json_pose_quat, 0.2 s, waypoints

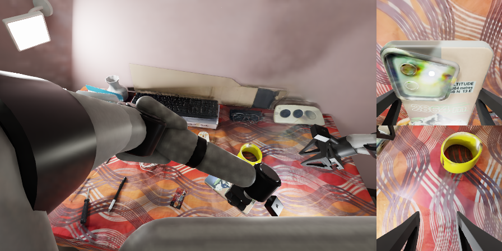R 416 -333 141, 16 62 -77, 96 -26 -1, 41. L 332 -109 61, 13 14 -98, -75 67 -1, 78. Base. Camera 66 58 667, 69 0 -72, 0 -100 0
{"right": {"position": [0.416, -0.333, 0.141], "rotation": [0.210, -0.747, -0.570, -0.270], "gripper": 0.041}, "left": {"position": [0.332, -0.109, 0.061], "rotation": [0.086, -0.407, 0.909, 0.036], "gripper": 0.078}, "base": [0.000, 0.000, 0.000]}

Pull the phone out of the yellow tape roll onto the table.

{"right": {"position": [0.417, -0.332, 0.141], "rotation": [0.210, -0.747, -0.569, -0.271], "gripper": 0.040}, "left": {"position": [0.325, -0.110, 0.039], "rotation": [0.096, -0.403, 0.909, 0.044], "gripper": 0.066}}
